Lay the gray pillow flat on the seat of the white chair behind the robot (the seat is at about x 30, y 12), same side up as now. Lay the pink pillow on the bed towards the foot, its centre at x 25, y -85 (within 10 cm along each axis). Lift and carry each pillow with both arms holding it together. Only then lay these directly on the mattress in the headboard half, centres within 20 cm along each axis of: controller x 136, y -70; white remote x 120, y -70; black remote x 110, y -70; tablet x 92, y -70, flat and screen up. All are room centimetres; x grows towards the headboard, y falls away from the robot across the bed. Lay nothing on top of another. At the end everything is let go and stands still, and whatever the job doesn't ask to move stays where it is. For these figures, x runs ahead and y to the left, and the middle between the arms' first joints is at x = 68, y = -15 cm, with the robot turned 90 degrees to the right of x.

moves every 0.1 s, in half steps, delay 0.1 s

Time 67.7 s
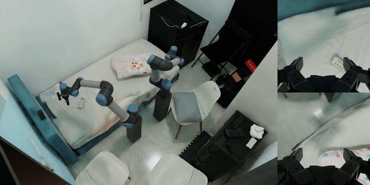C556 R601999703494600501402494482085 L299999553486599497454496589085

R645444440499494497500 L485438462507522508500
R639444430499494497500 L487436463507524508500
R635444424499492497500 L488436464507524510500
R627446414499492497500 L487436463506522511500
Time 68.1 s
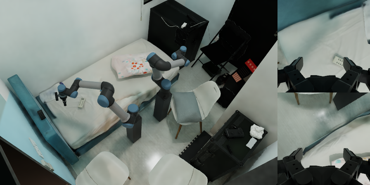C556 R627998692496600499402496478085 L297989546482598504468491594085

R623446407499492497500 L487436463506522511500
R616446398501490498500 L487436463506522511500
R612446393501490498500 L488436464506524511500
R604446387501490498500 L488438464506524511500
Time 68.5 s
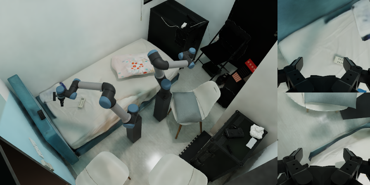C556 R649988674496600499404496472085 L295978540476597510483486597085

R598446385501490498500 L489436462505524513500
R591446377503488499500 L489438462505522513500
R588446373503486499500 L490438460504522515500
R580448367503486499500 L490438460504522515500
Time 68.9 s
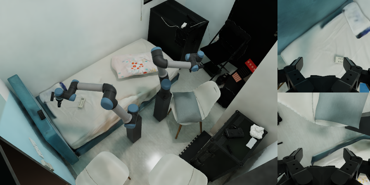C556 R667979653497600500406497465085 L294967533471594517499482598085

R575448367503486499500 L491438458504524515500
R567450361504484500500 L491440458502524514500
R563452362504484500500 L491442458502524514500
R558454357504482500500 L494446457501522516500
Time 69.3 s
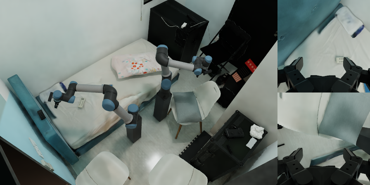C556 R680970628497600502410498456085 L293957526466591524515480597085

R556454356505482498500 L494446455501522516500
R551456354506480496500 L495450454501522516500
R547458352508480497500 L493450453501524516500
R544462350507478494500 L494456451501524516500
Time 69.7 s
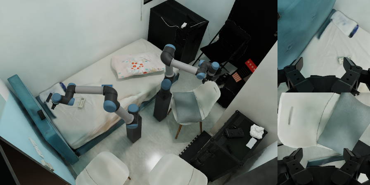C556 R690962601497600505416500446085 L292948518462587530531481593085

R544462349507478494500 L492460450499524515500
R540466349507476490500 L492468447499522515500
R538466348507476490500 L490472447499522515500
R535470346506474487500 L486476445499522517500
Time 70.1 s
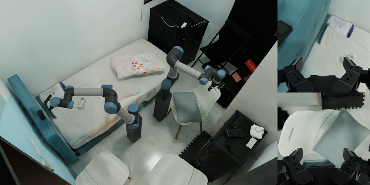C556 R698956574501600509425507434085 L292940509458583536546485588085

R535472344504476486500 L484476444499522517500
R535476344503474484500 L478480443499522517500
R535478344501474483500 L474482442499522515500
R534480342499472479500 L465488442499520515500
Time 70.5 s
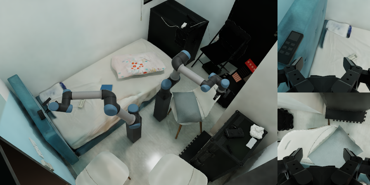C556 R705951545508599513438515423085 L289934499455579542559491580085

R534480343497472479500 L461492442499518513500
R533482341494470475500 L456498448499514511500
R534482342491470476500 L456502453498512510500
R533486341489468473500 L456506462498508508500
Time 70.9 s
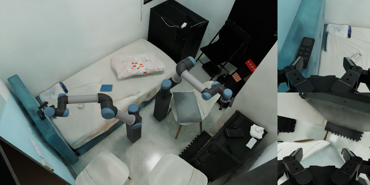C556 R711948517519597513456520412085 L283932490453575547568497573085

R533488341486468474500 L458510467499506506500
R533494341482466472500 L461514475
R535498340480468473500 L464516479501504503500
R538512343476466471500 L469518486
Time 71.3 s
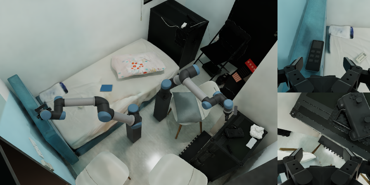C556 R717946487533594509479517404085 L276932485452573548571500571085

R544522346473466472500 L473518487
R547542376476472476500 L480516491
R549554404480478482500 L482514492
R539554450489488490500 L486514493
